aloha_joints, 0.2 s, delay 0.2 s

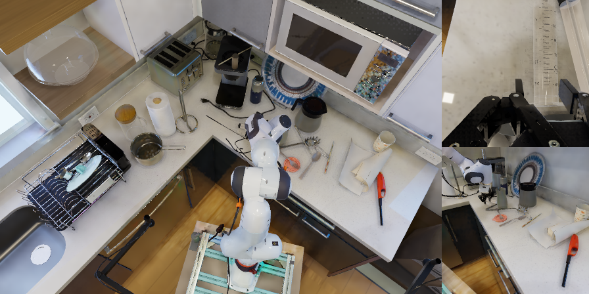R joints 12 16 -10 -118 40 141 75, 94 -631 41, 37 -20 -90, -24 -96 12, 46. Camera 56 276 1502, 13 -48 -87, -97 -25 0
[0.217, 0.271, -0.166, -2.062, 0.699, 2.462, 1.313, 0.52]

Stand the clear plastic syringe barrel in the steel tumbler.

[0.215, 0.341, -0.148, -2.013, 0.730, 2.485, 1.291, 0.52]
